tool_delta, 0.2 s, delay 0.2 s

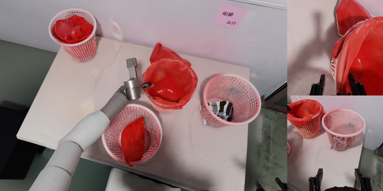R 466 826 -2, -10 56 82, 99 -2 13, 70. L -1 1010 498, 22 83 51, 95 -30 7, 51. Camera 1256, 0 92 39, 100 0 0

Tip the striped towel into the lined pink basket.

L517509432500500500514
